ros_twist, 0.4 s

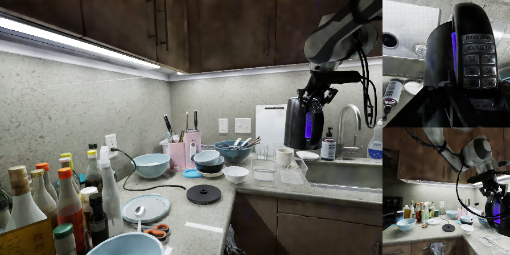R 499 -387 357, 27 -29 -92, 72 69 0, 41. Camera 173 464 419, 80 -58 -15, -59 -81 -4

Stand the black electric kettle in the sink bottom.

twist: {linear: {x: -0.028, y: -0.096, z: 0.001}, angular: {x: 0.01, y: -0.02, z: -0.06}}
gripper: {position: 0.001}
